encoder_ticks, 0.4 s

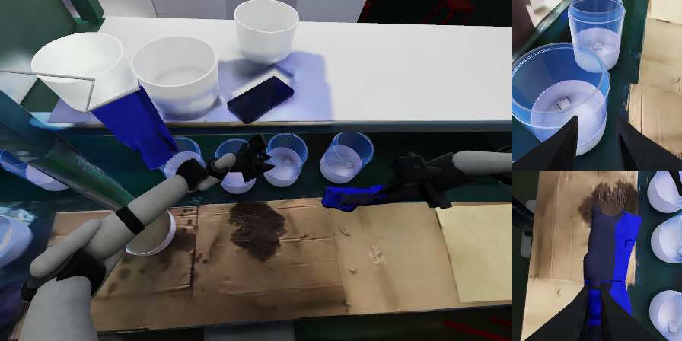R joints -76 99 -57 -116 39 1 -86, 330 -267 388, -4 50 -86, 100 9 1, 9. L joints -48 35 -55 -95 44 14 -31, 518 -62 219, 24 -88 -42, -96 -26 0, 33. Camera 183 22 778, 48 -6 -87, -4 -100 5
1182,3175,1395,731,2487,2065,1066,9,1500,2448,1428,967,2553,2210,1690,33

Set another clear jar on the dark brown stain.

1182,3175,1395,731,2487,2065,1066,0,1500,2594,1461,979,2547,2110,1480,34
